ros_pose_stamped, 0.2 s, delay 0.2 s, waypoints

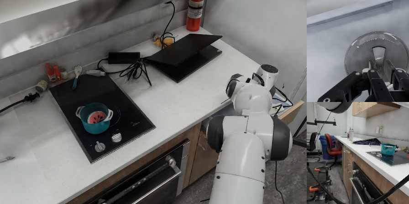R 395 -654 56, 1 1 -100, 26 97 1, 21. Camera 5 185 1077, 55 -39 -74, -57 -82 0
pose: {position: {x: 0.3950, y: -0.6541, z: 0.0565}, orientation: {x: 0.129, y: 0.992, z: 0.005, w: 0.002}}
gripper: {position: 0.0206}

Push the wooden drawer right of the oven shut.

pose: {position: {x: 0.3902, y: -0.6535, z: 0.1131}, orientation: {x: 0.127, y: 0.992, z: 0.002, w: 0.001}}
gripper: {position: 0.0217}
